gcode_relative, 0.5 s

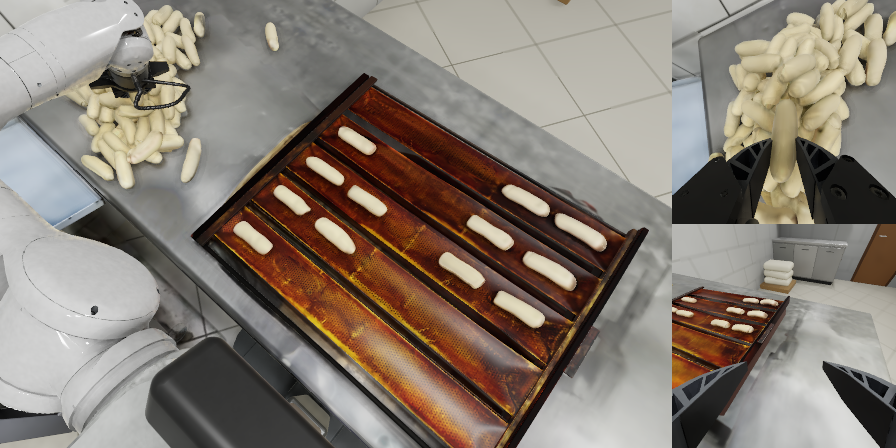R 259 -418 243, 75 29 -59, 37 -93 1, 89. L 279 708 103, -3 47 -88, 93 -31 -19, 30. Camera 113 -13 787, 29 25 -92, 65 -76 0

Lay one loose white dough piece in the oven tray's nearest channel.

T2 G91 G1 X-5.3 Y-64.3 Z48.4 A1.6 B-10.5 C-15.8 S26.9
